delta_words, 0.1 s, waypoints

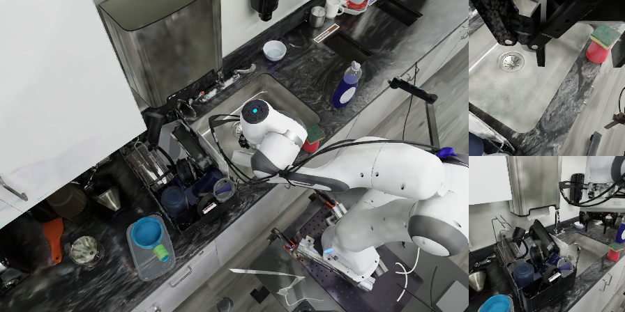R 94 1038 557, 12 98 18, 94 -6 -33, 71. Camera 1354, 0 89 46, 100 0 0

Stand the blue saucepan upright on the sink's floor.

R left 66 up 20 near 57 tipnear 4 ccw 11 tipleft 1 close 4
